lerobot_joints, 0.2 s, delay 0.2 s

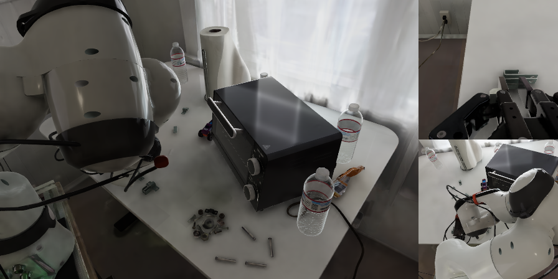R joints -56 58 57 -162 33 176 34, 215 264 19, -26 77 -58, 95 31 0, 21. Camera 190 -541 647, 35 70 -62, 86 -51 -9
{"j1.pos": -55.8, "j2.pos": 57.7, "j3.pos": 57.4, "j4.pos": -162.1, "j5.pos": 33.0, "j6.pos": 175.5, "j7.pos": 34.1, "grip.pos": 24}

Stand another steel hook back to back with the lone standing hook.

{"j1.pos": -55.7, "j2.pos": 59.5, "j3.pos": 57.1, "j4.pos": -161.7, "j5.pos": 33.0, "j6.pos": 176.3, "j7.pos": 33.8, "grip.pos": 0}
